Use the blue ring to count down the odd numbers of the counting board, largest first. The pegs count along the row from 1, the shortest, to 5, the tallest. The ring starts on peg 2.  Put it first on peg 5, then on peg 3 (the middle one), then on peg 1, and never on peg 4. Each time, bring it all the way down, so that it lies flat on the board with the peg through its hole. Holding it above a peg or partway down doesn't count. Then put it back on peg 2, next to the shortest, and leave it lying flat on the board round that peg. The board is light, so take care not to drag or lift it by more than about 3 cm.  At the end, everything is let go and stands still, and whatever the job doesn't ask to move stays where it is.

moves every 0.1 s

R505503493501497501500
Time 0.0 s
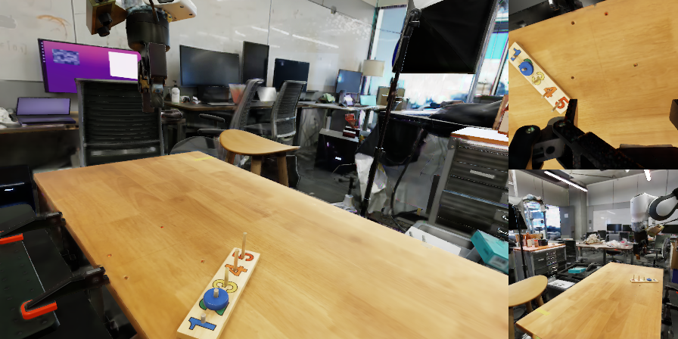C518 R453523391509597478453523585083e380410319

R510506487501494501500
R518512476502490502500
R525515468503487502500
R524513469503488502500
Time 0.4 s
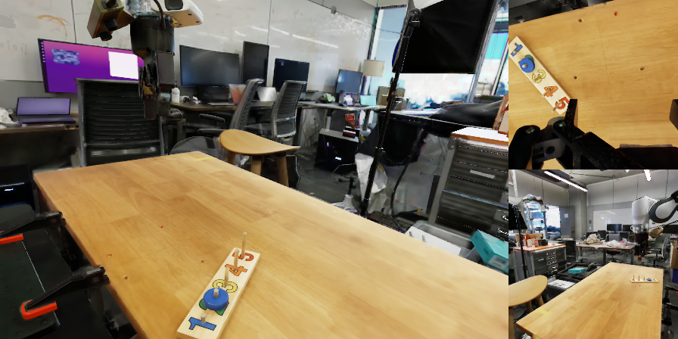C518 R457527386507598480446521581083e380410318

R525514467504488501500
R526514466504488501500
R526515465504487500500
R527517463504487501500
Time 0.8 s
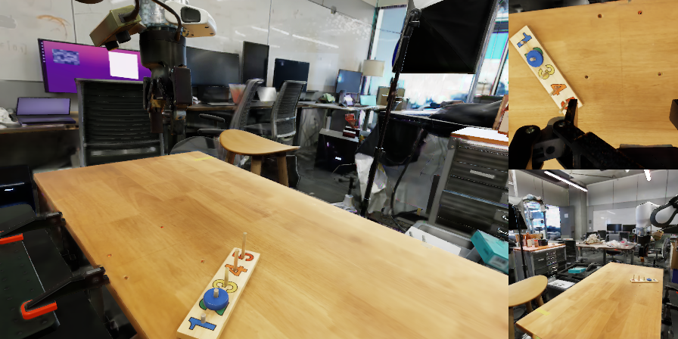C518 R465532377507598484437517576083e382410317

R527518462504487501500
R526518464503487501500
R527521465503487501500
R527523466503487501500
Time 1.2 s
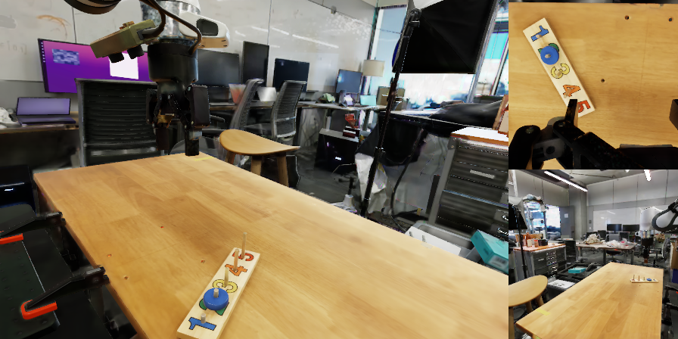C518 R472537366506599488429513569083e384410316

R527524467503487501500
R527526466503487501500
R528527466503486501500
R527527468502487502500
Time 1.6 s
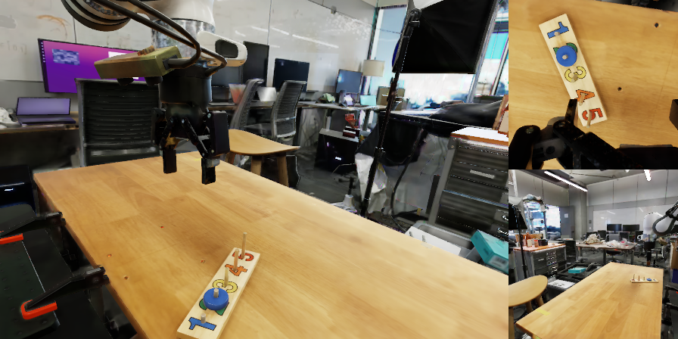C518 R479544357505600492421509560083e391409318

R527529468502487502500
R527531469502487502500
R528531471502487501500
R527534474503488501500
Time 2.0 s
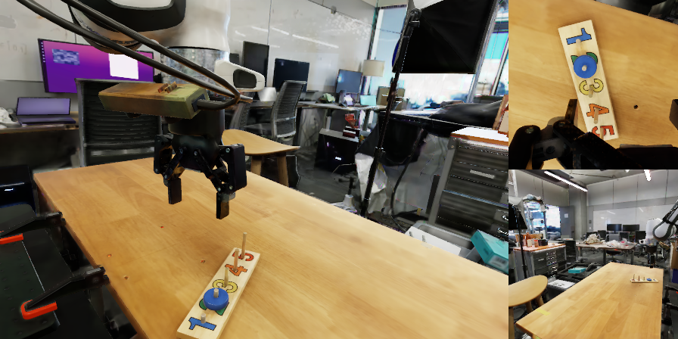C518 R484553348504600494414506550083e400410321

R526534478503489502500
R524532481502490502500
R523528484501491501500
R520524488502491501500
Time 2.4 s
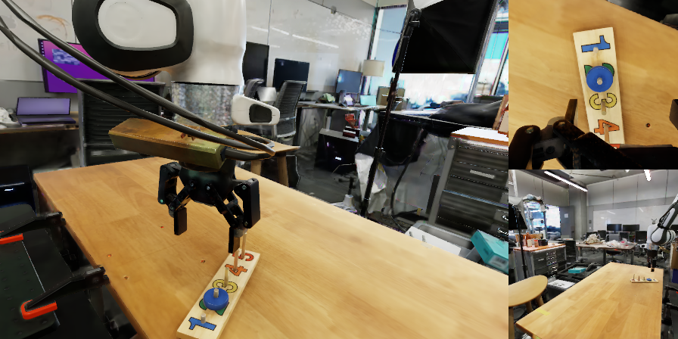C518 R488562342501600497409502542083e410412326

R517521491502491500500
R514517493502491500500
R513514494502492500500
R511511496502493500500
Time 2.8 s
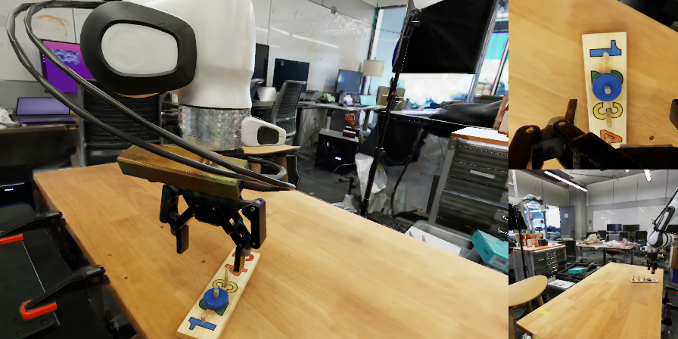C518 R489567340499600498406500535083e417414329

R511507498501495499500
R510507499501496499500
R509508500501496499500
R509509500501496499500
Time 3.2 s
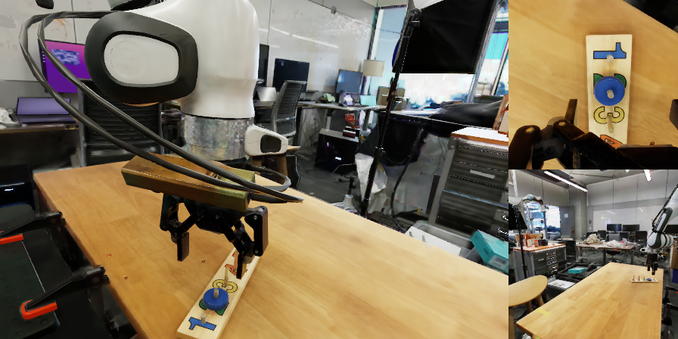C518 R490570340499600499405499532083e419415330

R509507500501497499500
R509504500
R509502500
R509500501
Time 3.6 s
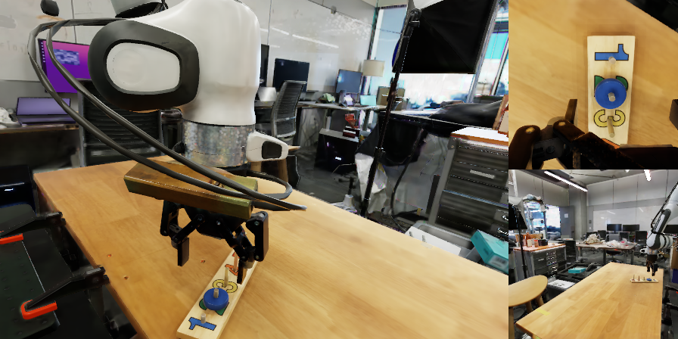C518 R490571339498600499405499530083e421415331

R508499501
R508499501
R507500500
R504500500
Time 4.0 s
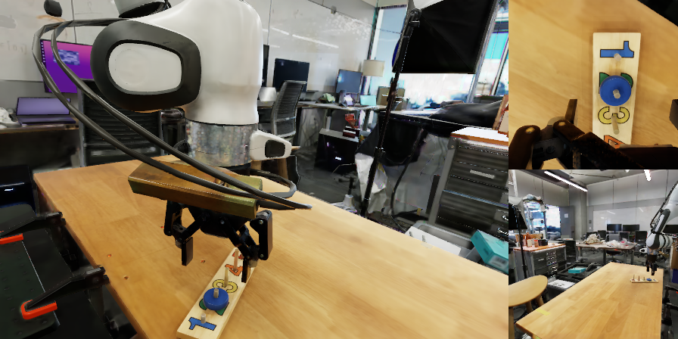C518 R492571340500600499404500530083e421416331

R502501500
hold
hold
hold
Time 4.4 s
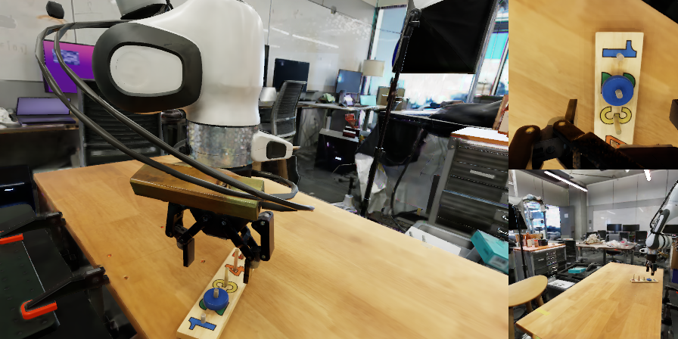C518 R492571340500600499404500529083e422416332

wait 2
R500505501500500500490
R499510503500500500490
R499517503499500500482
R499520502499500500490
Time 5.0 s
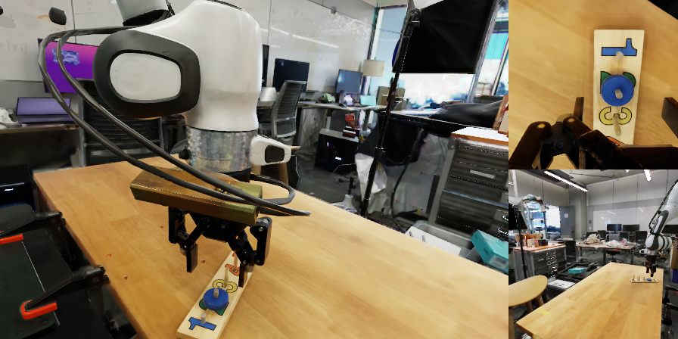C518 R492573340500600500404500530068e424417333

R500521501499500501491
R501518500
R502514500
R503511499500499500490
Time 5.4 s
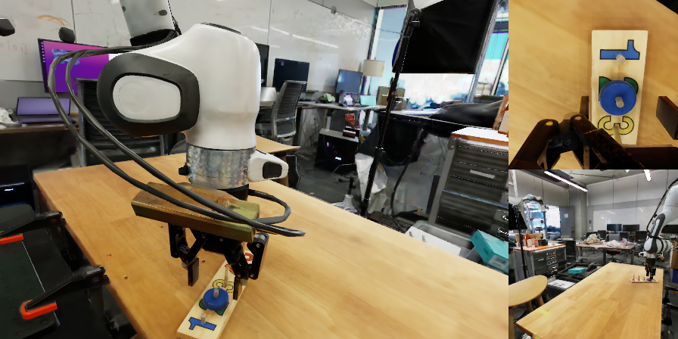C518 R492578341499600499404500530062e428419335

R502510500500499500490
R501509500500500500492
R501509500
R501508500
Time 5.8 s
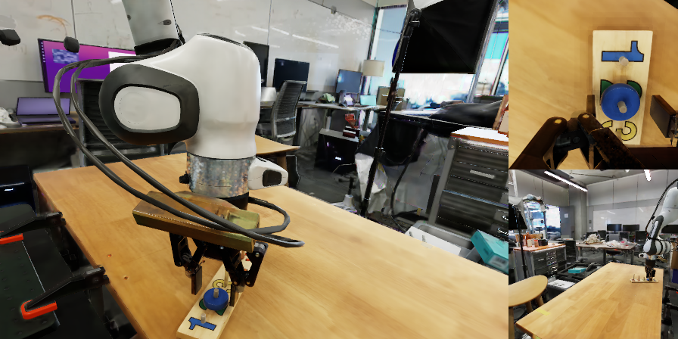C518 R492581341499600499404500530053e431421336

R501505500
R501503500
hold
hold
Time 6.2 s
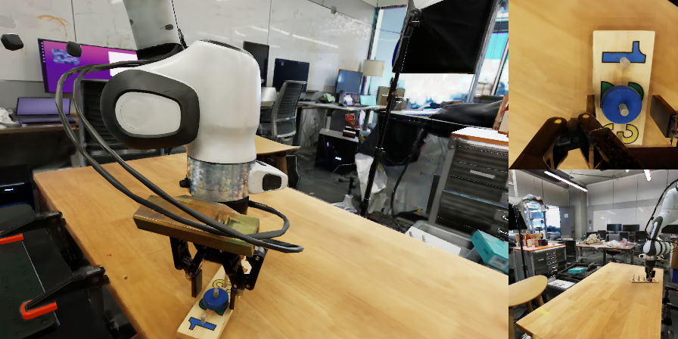C518 R492582341499600499404499530053e432422336

hold
hold
R501500500500500500467
R500500500500500500467
R500500500500500500469
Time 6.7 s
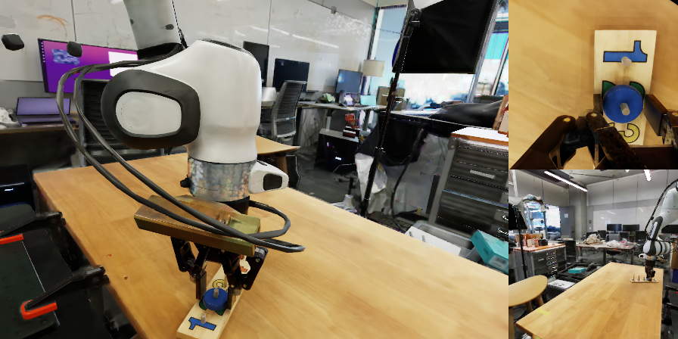C518 R492582341499600499404500530040e432422336

R500500500500500500478
R500500500500500500482
R500500500500500500482
R500500500500500500482
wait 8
R499499500
R499498500
R499497500
R499497500
R499496500
R499495500
R498492499
R498489499
R498482499
R497475499
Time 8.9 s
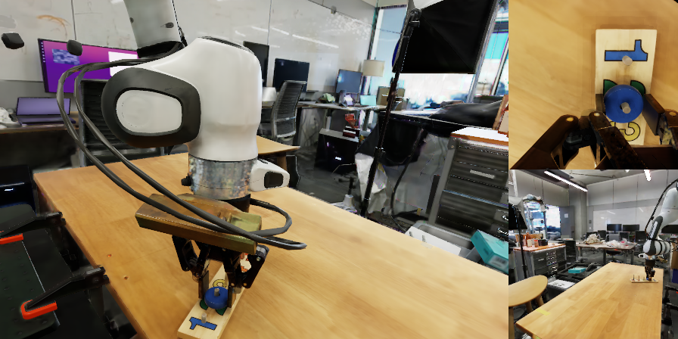C518 R493581341500600499404500529038e431421336

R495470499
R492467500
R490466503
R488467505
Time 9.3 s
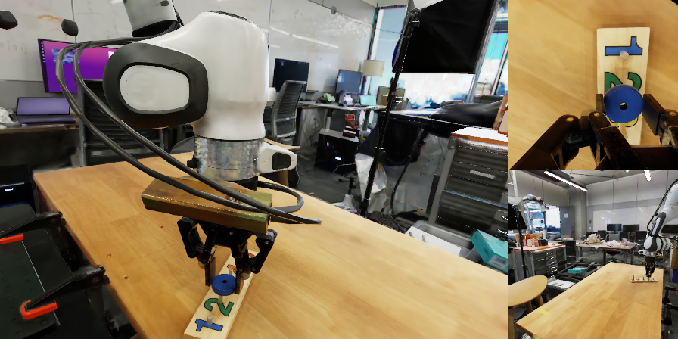C518 R495574341501600499404501528038e426418333

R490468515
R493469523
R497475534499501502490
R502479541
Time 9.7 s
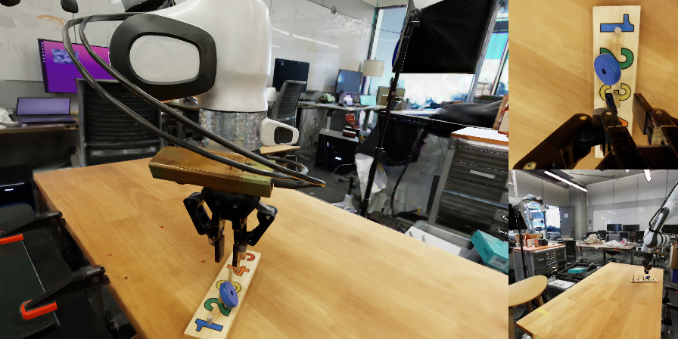C518 R496567347501600500404501528020e421415332

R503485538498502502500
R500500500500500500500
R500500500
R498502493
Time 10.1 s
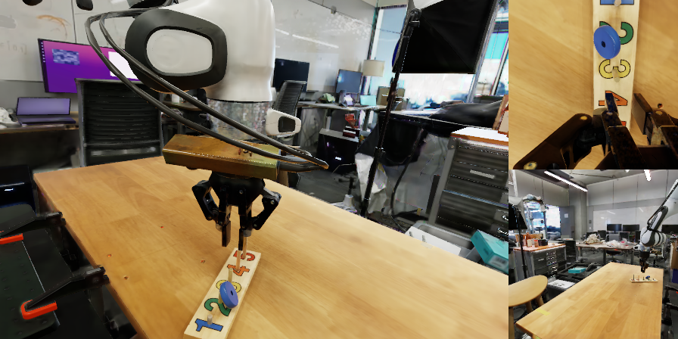C518 R497565353502600501404501527019e420415333

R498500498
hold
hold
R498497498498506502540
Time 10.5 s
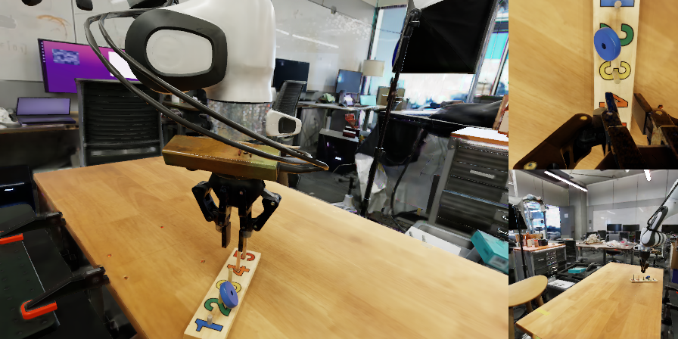C518 R497566352502600501404501528021e420415333

R498495496496513505540
R498495493495519507538
R498494490493522509530
R498495488492523510521
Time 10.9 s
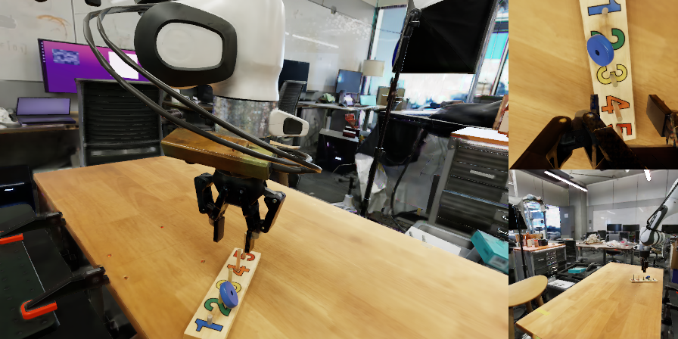C518 R497565351496600499410497543051e420415333

R498497488491523510513
R498498487491524510500
R498499487490524510500
R498500487490524511500
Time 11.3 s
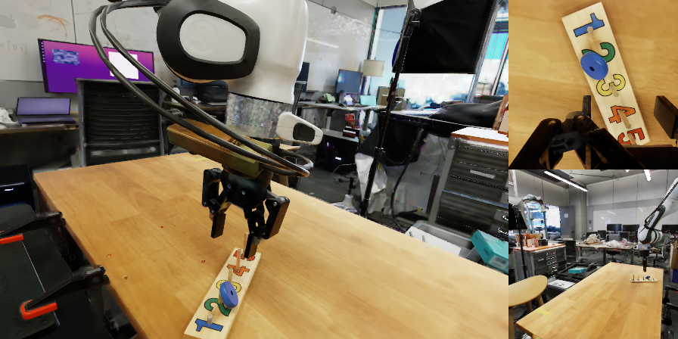C518 R497564349488599496420493560060e422416333

R499500487490523511500
R499501487490523511500
R499501487490524510500
R499502488491525510500
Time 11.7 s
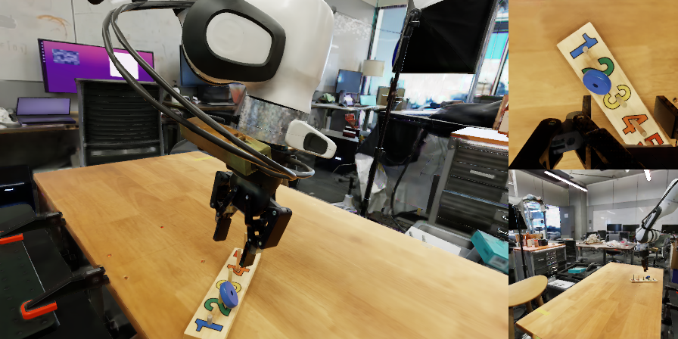C518 R496565345477597493437491577060e426419335

R498502489491525510500
R498502490491525511500
R498503490491525511500
R499504490491525511500
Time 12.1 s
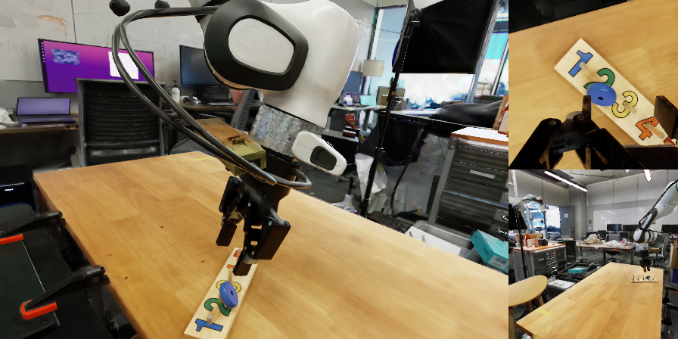C518 R496566343467594493457491590060e431421337

R499504490491525511500
R499505491491525511500
R499505491491526512500
R499505493491526512500
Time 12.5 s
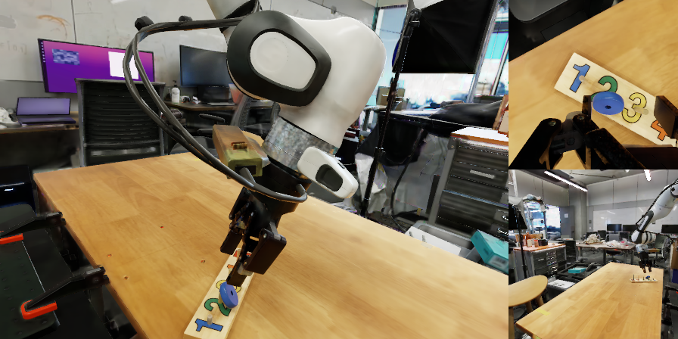C518 R496569341458591497479494598060e436425339

R499506494491525512500
R500503495492518509500
R500500496494512506500
R499497497495507504500
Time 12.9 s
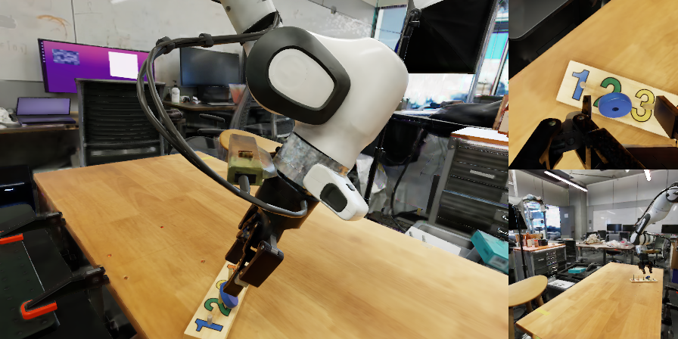C518 R496571340453588500494497600060e441429340

R497494498496505504500
R497493498497504504500
R497493497497504503500
R498495497497503502500
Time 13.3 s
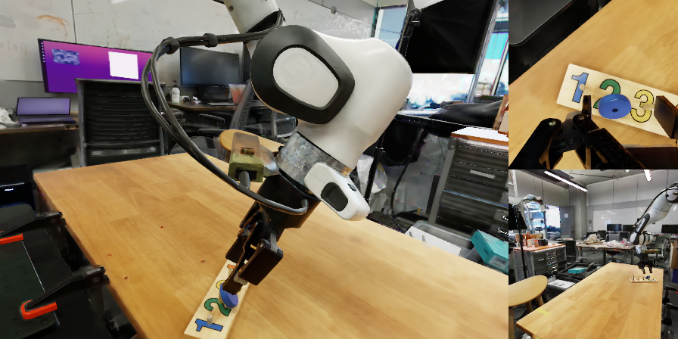C518 R496571340451587500496498600060e441429340

R498497497498502502500
R498498498
hold
hold
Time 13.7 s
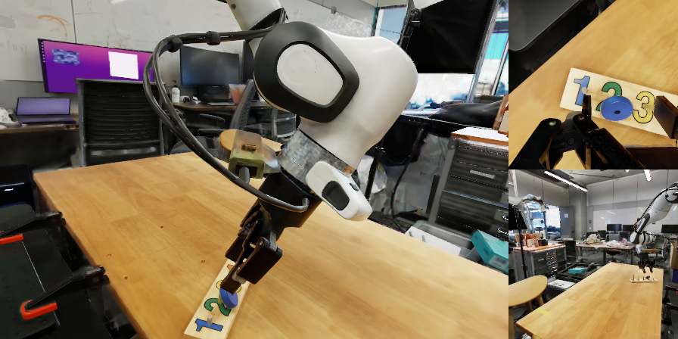C518 R496570340450586500499499600060e442429340

hold
hold
hold
hold
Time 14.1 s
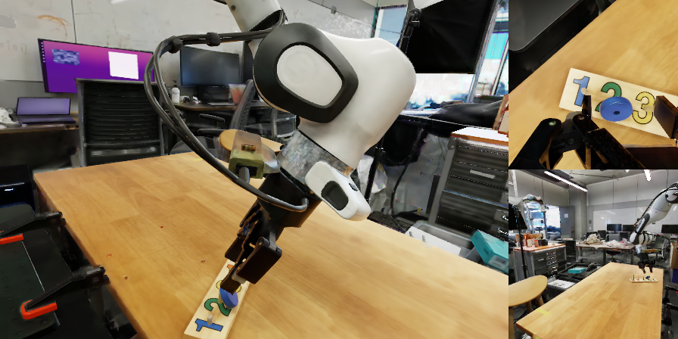C518 R496570340449586499499500600060e442430341

hold
hold
R501506499499499499490
R501511500499499499490
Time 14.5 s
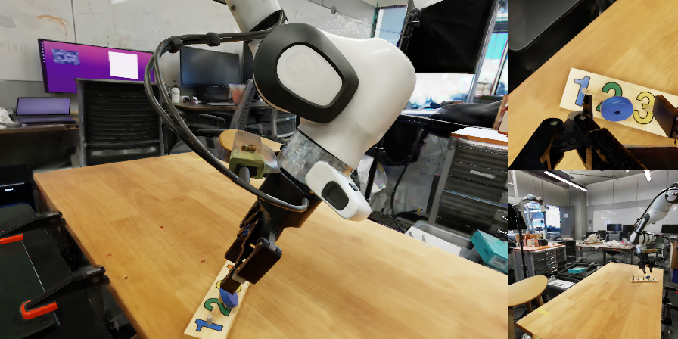C518 R495570340449586499498500600054e442430341

R501517500499499499492
R502520501
R504521501
R505520502
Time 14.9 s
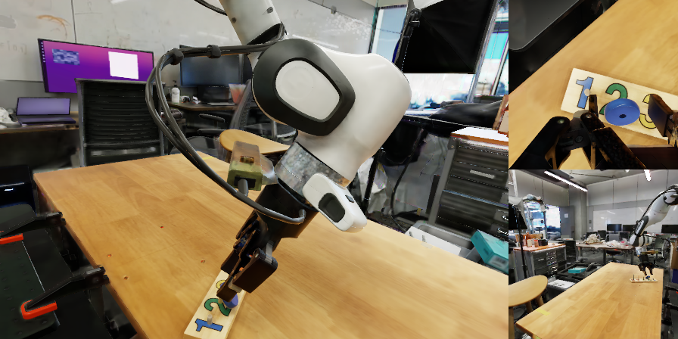C518 R495573339448586498498502600049e443431342

R505516503
R505515505
R505514506
R504513506502500498500
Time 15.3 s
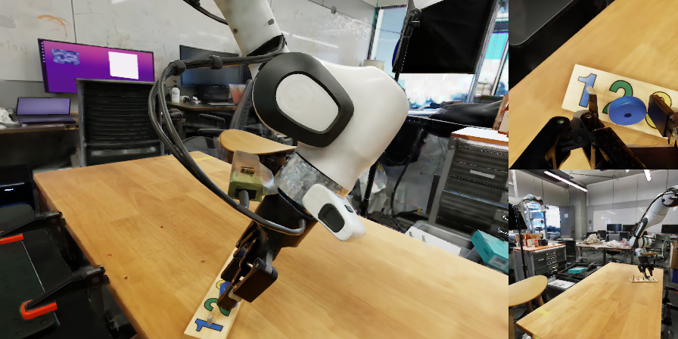C518 R495577338448585496497503600049e445434343

R504513506502500498500
R504512506502500498500
R504510506503500497500
R504508507503500497500
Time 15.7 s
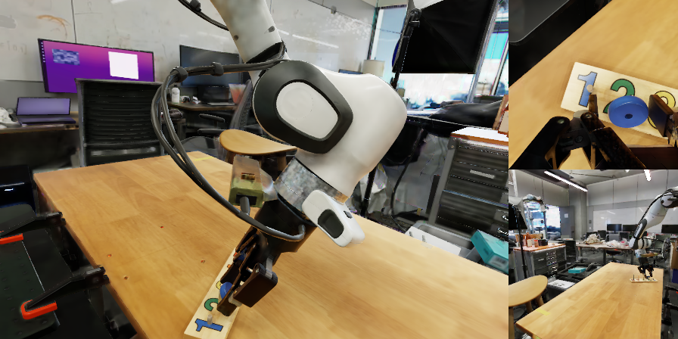C518 R495579338448585495497504600049e446435344

R504506507503500497500
R504505507503501497500
R503505506503501498500
R502505505503501498500
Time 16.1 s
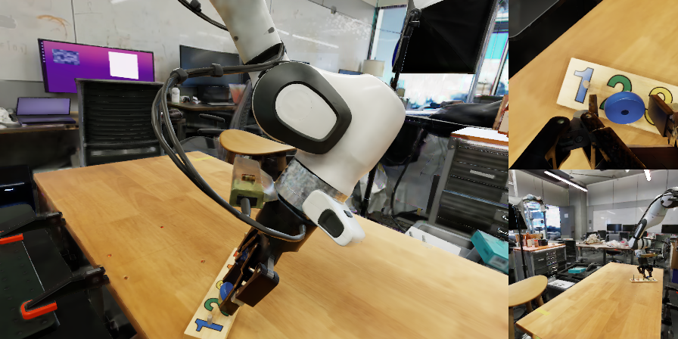C518 R496579339449586496497503600049e446435344

R500504503
R500502500
hold
R498500499
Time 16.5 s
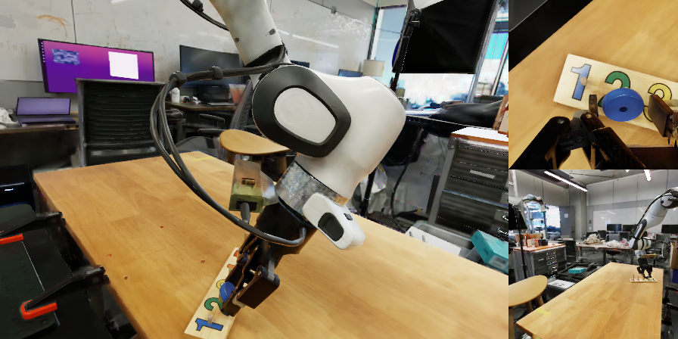C518 R496580340450587497498502600049e447435343

R498499500
R498499500
R498499501
R498498501
R499498500
R499498500
R500498500
R500496500503504497500
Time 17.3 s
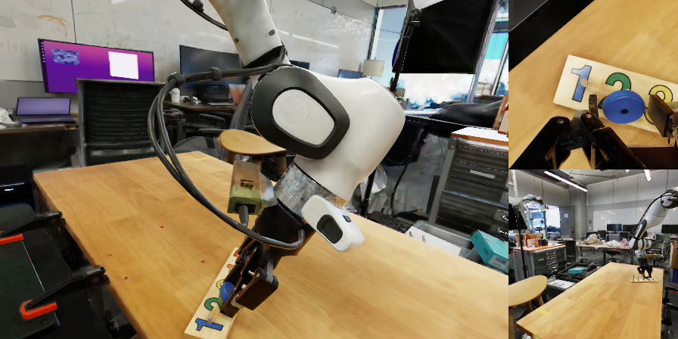C518 R496581340450587498498501600049e447435343

R501494501505507495500
R500495500505507496500
R499496498503504497500
R499497498502502499500
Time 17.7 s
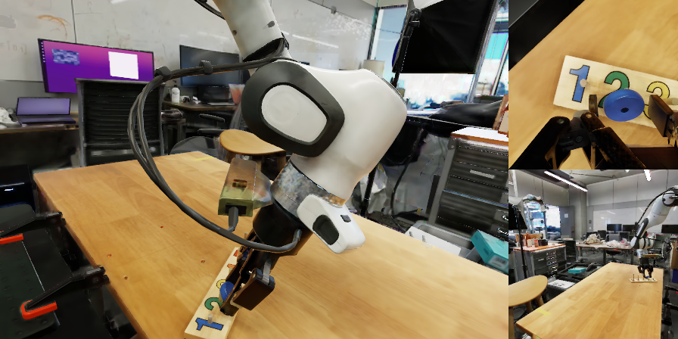C518 R496580340454588504503497600049e446433341

hold
hold
hold
hold
R500500501500500500470
